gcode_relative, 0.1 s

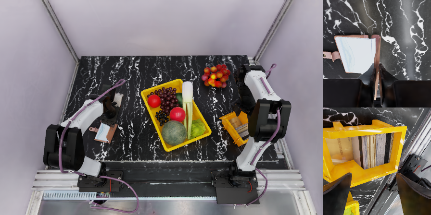R 257 -368 130, -27 -42 -87, -79 -42 44, 74. L 254 271 67, 23 -1 -97, -22 -97 -5, 4. Camera -172 14 963, 50 1 -86, 0 -100 -1

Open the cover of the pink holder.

T1 G91 G1 X0.0 Y0.0 Z0.0 A0.0 B0.0 C0.0 S75.2
T2 G91 G1 X-0.4 Y-2.8 Z-1.0 A2.7 B-0.2 C0.1 S0.0
